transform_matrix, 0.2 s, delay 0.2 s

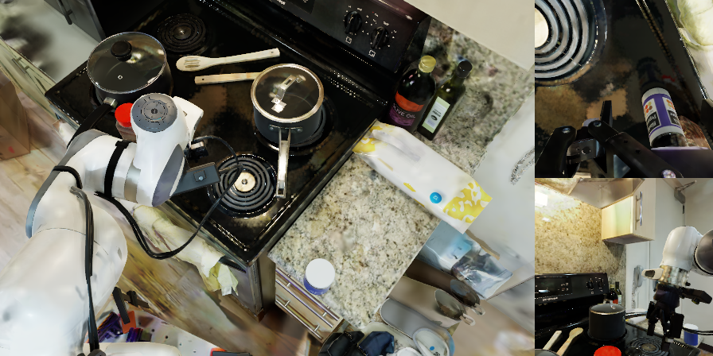R 438 130 97, 19 19 -96, -67 74 2, 81. Camera 77 -267 1003, 40 19 -89, 40 -92 -1
matrix: -0.713 -0.675 0.190 0.438 -0.646 0.738 0.194 0.130 -0.271 0.015 -0.962 0.097; gripper: 0.081

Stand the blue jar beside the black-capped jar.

matrix: -0.729 -0.663 0.171 0.405 -0.645 0.749 0.153 0.067 -0.229 0.001 -0.973 0.101; gripper: 0.088
